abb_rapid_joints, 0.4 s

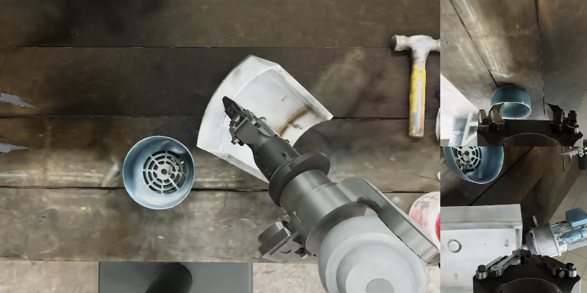R joints 12 3 -45 122 -15 9 -39, 507 -201 237, 62 46 -64, 32 59 74, 2. L joints 123 48 -58 -82 106 22 -59, 476 143 154, -13 -72 -69, 99 -17 0, 71. Camera 415 -213 804, 4 4 -100, 0 -100 -4
T_ROB_R: MoveAbsJ [12.1,3.1,-45.2,122.4,-14.9,9.2,-38.9], vmax, fine, tool0;
T_ROB_R: g_MoveTo 2.1;
T_ROB_L: MoveAbsJ [123.0,47.9,-58.0,-81.7,105.5,21.7,-59.0], vmax, fine, tool0;
T_ROB_L: g_MoveTo 71.0;

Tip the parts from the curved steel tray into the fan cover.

T_ROB_R: MoveAbsJ [16.3,25.0,-47.6,113.1,-23.6,-15.0,-70.9], vmax, fine, tool0;
T_ROB_R: g_MoveTo 0.0;
T_ROB_L: g_MoveTo 70.5;
